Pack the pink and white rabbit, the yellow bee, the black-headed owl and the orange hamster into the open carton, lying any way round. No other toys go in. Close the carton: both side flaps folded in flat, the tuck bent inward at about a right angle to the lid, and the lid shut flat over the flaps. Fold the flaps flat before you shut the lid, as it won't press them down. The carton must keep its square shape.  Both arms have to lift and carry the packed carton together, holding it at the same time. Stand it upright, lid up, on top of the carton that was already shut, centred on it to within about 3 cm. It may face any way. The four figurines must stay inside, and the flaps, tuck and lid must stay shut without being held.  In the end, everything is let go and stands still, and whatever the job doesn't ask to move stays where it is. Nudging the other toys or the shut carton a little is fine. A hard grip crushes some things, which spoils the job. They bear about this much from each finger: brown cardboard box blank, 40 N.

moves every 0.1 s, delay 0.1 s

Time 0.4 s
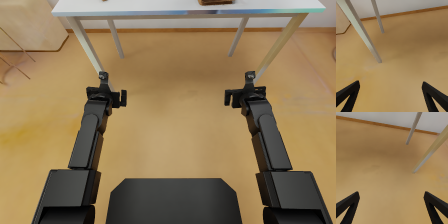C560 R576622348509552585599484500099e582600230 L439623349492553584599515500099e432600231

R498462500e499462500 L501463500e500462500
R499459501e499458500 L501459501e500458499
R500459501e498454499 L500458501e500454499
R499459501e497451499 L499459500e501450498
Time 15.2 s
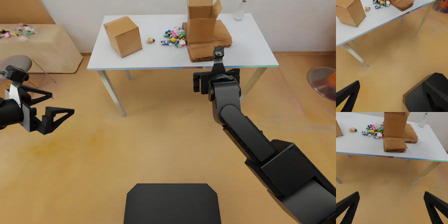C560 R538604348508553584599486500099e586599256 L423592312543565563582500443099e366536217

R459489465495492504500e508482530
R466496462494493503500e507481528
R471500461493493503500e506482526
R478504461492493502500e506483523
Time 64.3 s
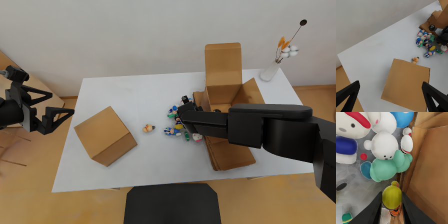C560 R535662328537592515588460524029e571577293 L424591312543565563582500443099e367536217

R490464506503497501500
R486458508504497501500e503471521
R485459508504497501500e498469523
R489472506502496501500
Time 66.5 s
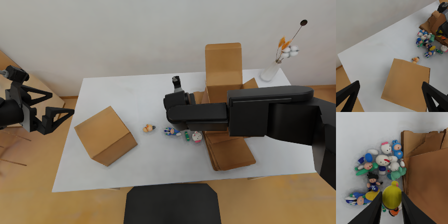C560 R518634334521588543596474506029e571570298 L424591312543565563582500443099e367536217

R509468494506500529500
R508463495506500527500
R508453499506500518500
R515448501504501510500
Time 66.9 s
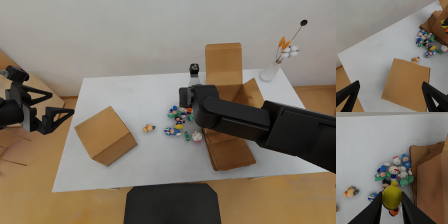C560 R521619335490584553600508506028e591575287 L424591312543565563582500443099e367536217

R520442507505501502500e522475508
R525431516507503499500e520462518
R525443515505501499500
R528458511503499499500
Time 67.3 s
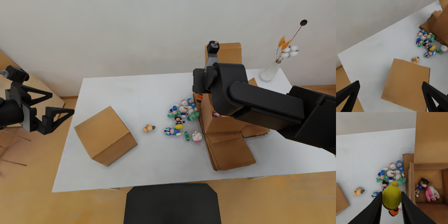C560 R529598337489582557599511504028e600567288 L424591312543565563582500443099e367536217

R536486507499499500500
R539502506497498502500
R547522506494499504500
R551545500490498504500
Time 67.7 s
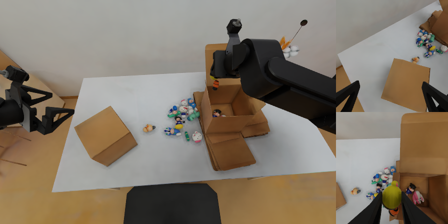C560 R541590341483581556599512512028e612559283 L424591312543565563582500443099e367536217

R547557501490500502500
R538557504492501500500
R525558502494500499500
R520560499494500499500
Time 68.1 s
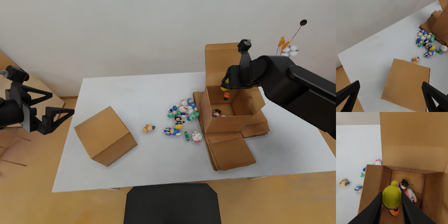C560 R553607342477585548597516518028e621563270 L424591312543565563582500443099e367536217

R516562496493500499500
R515561496493501499500
R506557492492504499500
R500554487491506499500
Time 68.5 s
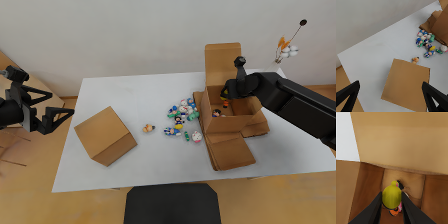C560 R558625343477587544597517518028e620567267 L424591312543565563582500443099e367536217

R491550482490507500500
R489547481489510500500
R490541483491507501500
R492537485494504501500
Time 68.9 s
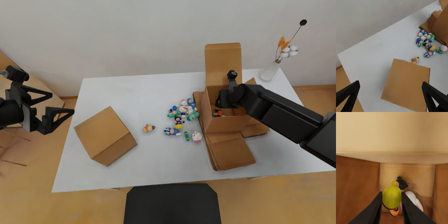C560 R555639340480590538598519507028e614574268 L424591312543565563582500443099e367536217

R502532488496503499500
R504529489496502499500
R502521490497501499500
R501516490497501499500
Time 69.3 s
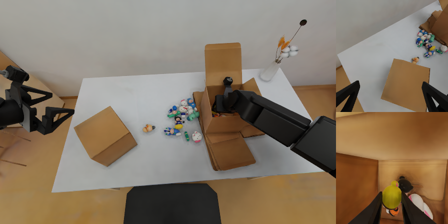C560 R555646339481591536598519504028e611577267 L424591312543565563582500443099e367536217

R500513490497501500500
R499512490497501500500
R500512490497501500500
R499512490497500500514
R501509493498500500514
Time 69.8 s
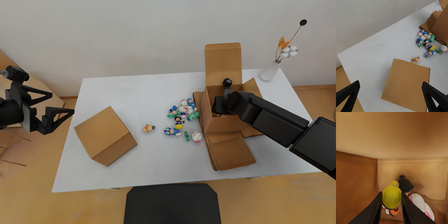C560 R554648338481592535598519503030e610578267 L424591312543565563582500443099e367536217

R501504498499501500510
R501502499
R499502498
hold
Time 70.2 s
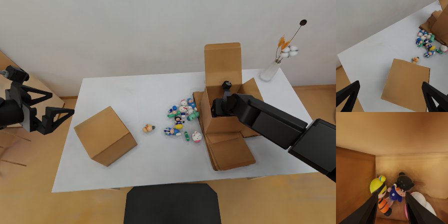C560 R554649337481592534598519503041e610579267 L424591312543565563582500443099e367536217

hold
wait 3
R503481499503500493500
R505463497507500486500
R494440499512496487500
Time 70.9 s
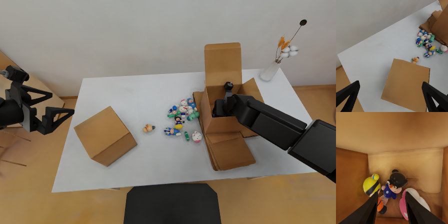C560 R557648335490593534599511498041e610578267 L424591312543565563582500443099e367536217

R494429504514495490500
R495419510518495496500
R496418507519496500500
R488428501517497501500
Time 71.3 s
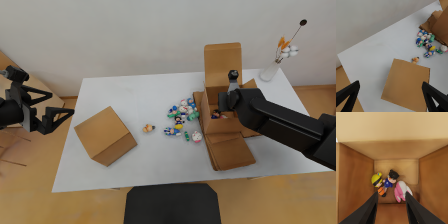C560 R558626334501587549600498501041e614572270 L424591312543565563582500443099e367536217

R477436500515496501500
R458451497511496502507
R444461495509496502507
R431477493505490501509
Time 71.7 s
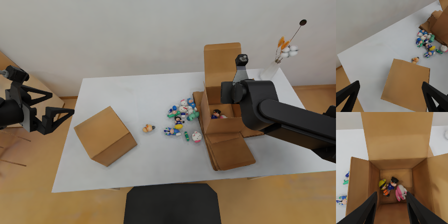C560 R551607332504579562600497498046e613568275 L424591312543565563582500443099e367536217

R431487493502487499506e455504534
R443500496499482496500e467505520
R449514497495476494500
R460518500494474492500
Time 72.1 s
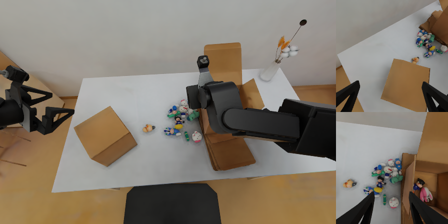C560 R523606328490580559597496523053e597571287 L424591312543565563582500443099e367536217

R462518504494473492500
R460519506495473492500
R460522505495473491500
R464530505495473491500
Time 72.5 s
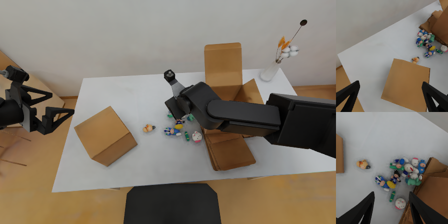C560 R506617324477588541578492562053e590570292 L424591312543565563582500443099e367536217

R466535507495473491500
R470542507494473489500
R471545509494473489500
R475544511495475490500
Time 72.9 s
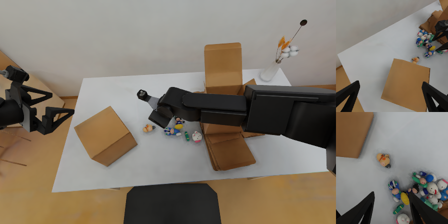C560 R489634320473595518542495590053e576568298 L424591312543565563582500443099e367536217

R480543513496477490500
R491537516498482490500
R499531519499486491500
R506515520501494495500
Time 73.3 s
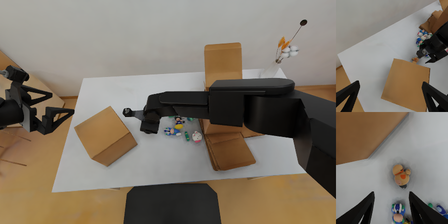C560 R479651317478598499508502600053e556566302 L424591312543565563582500443099e367536217

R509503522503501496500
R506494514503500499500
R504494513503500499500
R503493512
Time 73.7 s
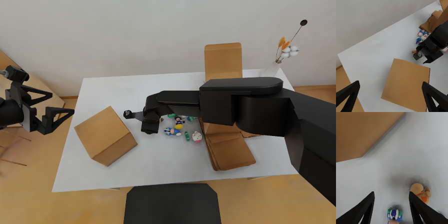C560 R479655319481598498505503600053e551565302 L424591312543565563582500443099e367536217

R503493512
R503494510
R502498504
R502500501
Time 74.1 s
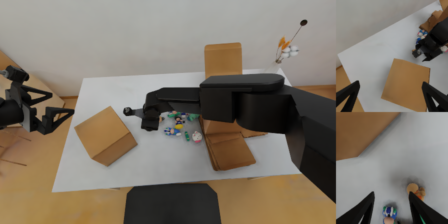C560 R479653322481598500505501600053e551564303 L424591312543565563582500443099e367536217

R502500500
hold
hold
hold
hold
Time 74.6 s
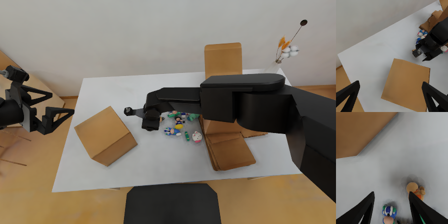C560 R480653322482598500505501600053e552564303 L424591312543565563582500443099e367536217

hold
R508500508500506500500
R516500517500512500500
R523500522499515500500
R521499523499515501500
R517499520500513501500
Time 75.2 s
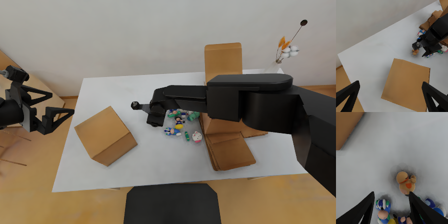C560 R487654328483598503519500598053e556564303 L424591312543565563582500443099e367536217

R515500517500512501500
R509501509499508501500
R503502502499504500500
R499502498
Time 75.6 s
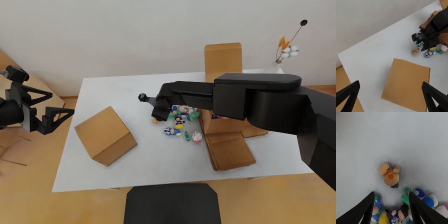C560 R492653334483598507531499595053e559564303 L424591312543565563582500443099e367536217

R497502497
R497502497
R498502497
hold
R499501499
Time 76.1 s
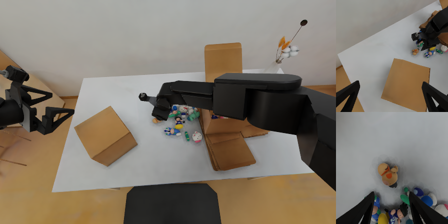C560 R492653335484598507532499595053e559564303 L424591312543565563582500443099e367536217

R499501498
R500501498
R499501497
R499501497
R499501497
R499501497
R499501498
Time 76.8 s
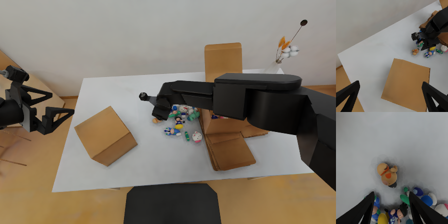C560 R492653335484598507533499594053e559564303 L424591312543565563582500443099e367536217

hold
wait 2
R498508498
R497517496
R498524496
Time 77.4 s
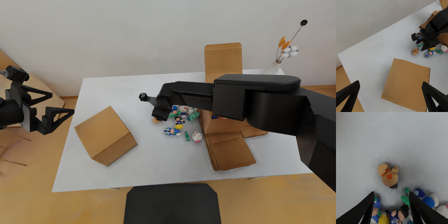C560 R491655335483598506533500594053e558565303 L424591312543565563582500443099e367536217

R499524499
R502519504
R504516505
R504514503
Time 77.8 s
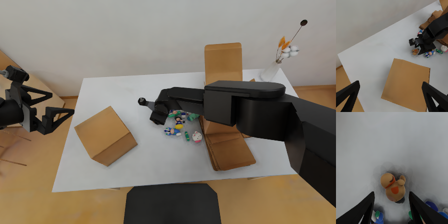C560 R489662334481598505534502594053e553568301 L424591312543565563582500443099e367536217

R503514502
R503510501500499498496
R503507502
R504504503501499498493
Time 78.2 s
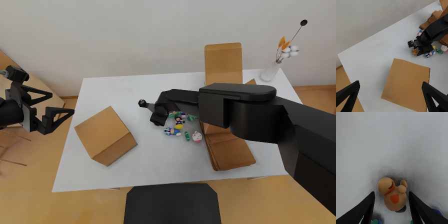C560 R489666334481598505534502594050e549569300 L424591312543565563582500443099e367536217

R504503502501499498494
R503502500501499499493
R502502500501499499493
R502502500501499499493
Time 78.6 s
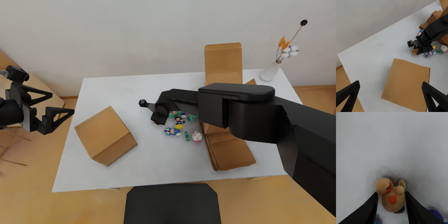C560 R489666334482598505534502594040e548569300 L424591312543565563582500443099e367536217

R502502500501499499493
R502502500501499499493
R502502499500500499495
R502502499500500499495
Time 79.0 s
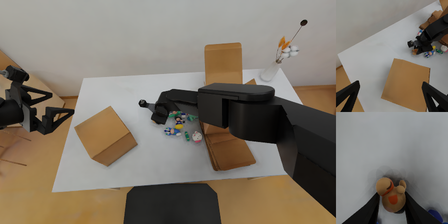C560 R489666334482598505533501594037e548569300 L424591312543565563582500443099e367536217

R502502499500500500506
R502502499
R502502499
R503502499
R503499499
R502496499
R500490499
R500486500
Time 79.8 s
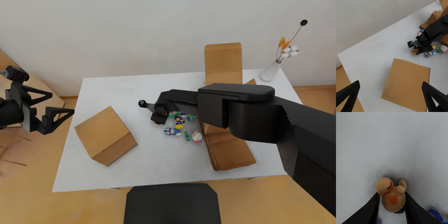C560 R489666334483598506533501594037e549569300 L424591312543565563582500443099e367536217

R501475502
R501464504
R498459505501499503500
R495457512503499503500
